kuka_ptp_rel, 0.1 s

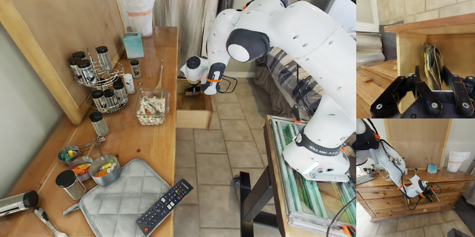R joints -7 59 -36 -104 -32 174 -2, 517 -490 -145, 2 -60 -80, -16 78 -60, 48. Camera 387 509 507, 17 -71 -69, -97 -24 0

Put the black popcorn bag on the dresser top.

PTP_REL {A1 -0.13, A2 0.02, A3 0.08, A4 0.11, A5 -0.27, A6 -0.05, A7 0.15}
GRIP(47.7)
